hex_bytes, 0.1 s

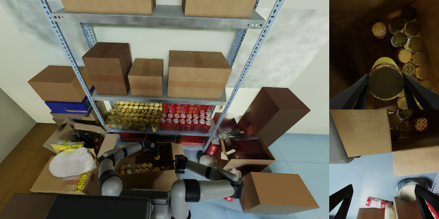R 132 1048 403, 1 100 1, 4 -1 100, 89. L -46 1148 558, 35 94 -7, -17 -1 -99, 49. Camera 1038, 1 72 70, 100 -2 0

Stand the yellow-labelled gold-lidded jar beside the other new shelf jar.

8008008008008008000258197B16DC8527F5736A9B
